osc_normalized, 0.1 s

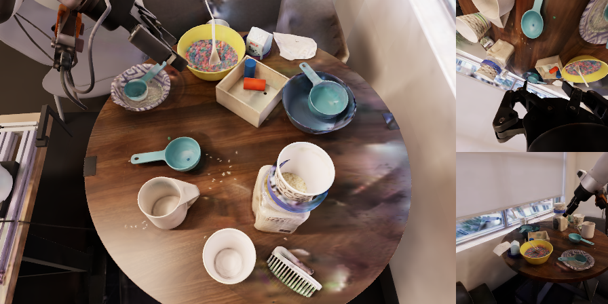R 611 69 228, 65 -6 -76, -26 92 -29, 87. Camera 669 -330 619, 4 45 -89, 100 -6 1

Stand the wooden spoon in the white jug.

[0.018, 0.068, 0.001, -0.023, 0.016, -0.024, -1.00]
